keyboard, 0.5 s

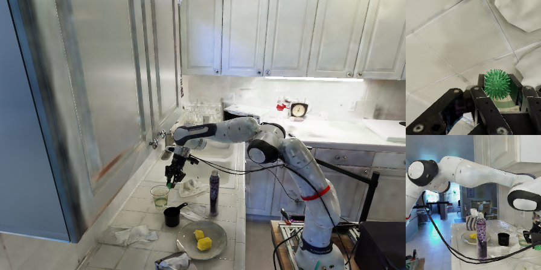R -173 743 1158, -32 87 -37, 75 0 -66, 28. Camera 820, 0 37 93, 100 0 0

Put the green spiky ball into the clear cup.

> x28
